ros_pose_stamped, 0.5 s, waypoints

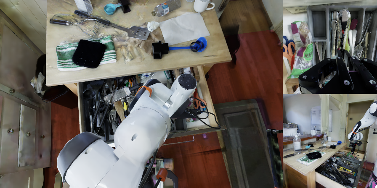R 362 -282 -18, -2 1 -100, -8 100 1, 13. Camera 123 -124 933, 31 0 -95, 2 -100 0
pose: {position: {x: 0.3620, y: -0.2823, z: -0.0177}, orientation: {x: 0.039, y: -0.999, z: -0.006, w: 0.010}}
gripper: {position: 0.0131}

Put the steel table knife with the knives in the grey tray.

pose: {position: {x: 0.3645, y: -0.2834, z: -0.0979}, orientation: {x: 0.046, y: -0.999, z: -0.002, w: -0.003}}
gripper: {position: 0.0000}
